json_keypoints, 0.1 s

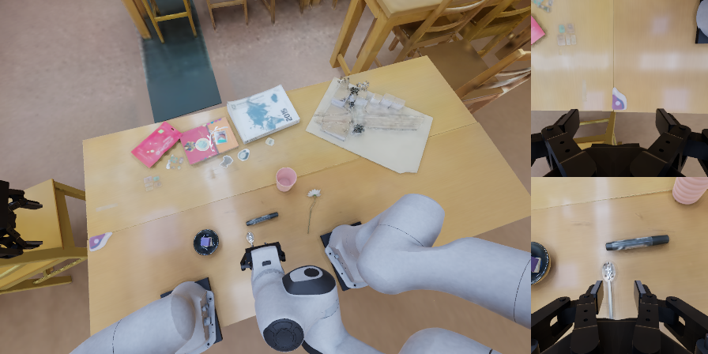R 91 12 128, 47 0 -88, -13 -99 -7, 36. L 317 497 340, 0 -1 -100, -100 1 0, 85. Camera 89 -1 862, 30 -11 -95, -33 -95 1
{"right": {"points": [34.6, 11.8, 234.4, 94.2, 39.1, 130.2, 87.0, -16.0, 126.4]}, "left": {"points": [317.0, 498.1, 460.3, 264.5, 497.6, 340.3, 369.5, 496.7, 340.3]}}

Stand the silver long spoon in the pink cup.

{"right": {"points": [-24.0, 39.5, 186.6, 51.0, 63.3, 91.8, 46.7, 7.9, 90.8]}, "left": {"points": [317.0, 497.9, 460.3, 264.5, 497.5, 340.3, 369.5, 496.5, 340.3]}}
